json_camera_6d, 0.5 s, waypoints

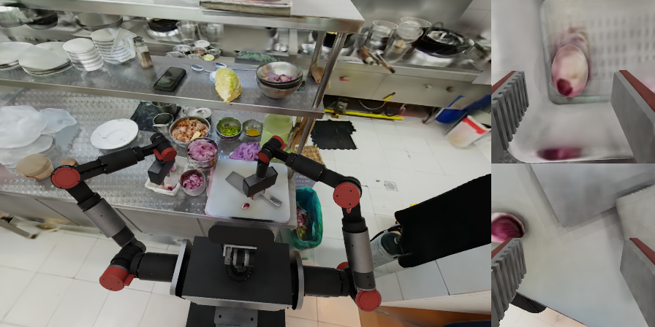R 55 143 940, -4 58 81, 87 -38 31, 51. L -387 74 967, -23 56 80, 27 -75 60, 45. Camera 920, 3 -62 -79
{"right": {"position": [0.055, 0.143, 0.940], "rotation": [-0.489, -0.721, 0.491, 0.872, -0.379, 0.311], "gripper": 0.051}, "left": {"position": [-0.387, 0.074, 0.967], "rotation": [-0.935, -0.355, -0.026, 0.268, -0.751, 0.604], "gripper": 0.045}}

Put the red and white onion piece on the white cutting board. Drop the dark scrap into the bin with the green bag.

{"right": {"position": [0.004, 0.181, 0.939], "rotation": [-0.516, -0.684, 0.516, 0.856, -0.392, 0.337], "gripper": 0.049}, "left": {"position": [-0.388, 0.076, 0.967], "rotation": [-0.936, -0.352, -0.027, 0.265, -0.752, 0.603], "gripper": 0.044}}
